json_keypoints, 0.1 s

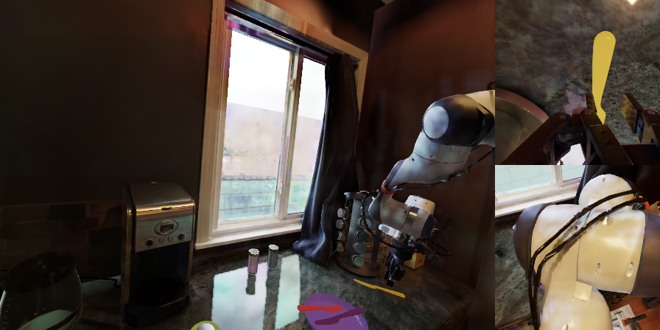R 369 -305 49, 13 10 -99, -59 81 0, 34. Camera 41 577 528, 86 -51 -10, -50 -86 8
{"arm": {"points": [353.6, -316.8, 167.6, 385.3, -326.6, 49.2, 353.5, -283.1, 49.3]}}

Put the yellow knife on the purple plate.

{"arm": {"points": [354.2, -319.0, 166.4, 386.4, -328.4, 48.1, 354.3, -284.9, 48.3]}}
